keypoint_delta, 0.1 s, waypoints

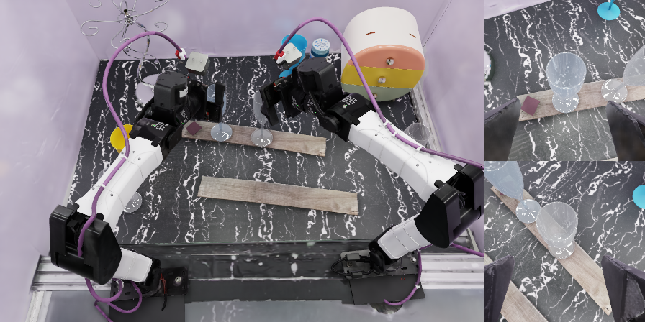R 70 708 556, -52 49 69, 80 1 60, 90. L -116 709 570, 31 39 86, 94 0 -34, 90. Camera 962, -3 88 47, 100 3 0

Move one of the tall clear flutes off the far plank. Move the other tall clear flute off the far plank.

R492517510497501497504500503 L504518512505502497497501501
